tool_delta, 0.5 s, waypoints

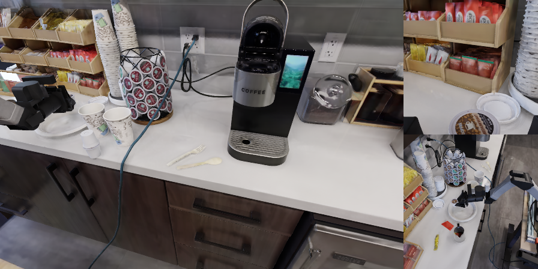R -558 378 748, -9 7 99, 100 -1 9, 32. Camera 453, 0 59 81, 100 0 0

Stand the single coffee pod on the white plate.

R457494498499493503494
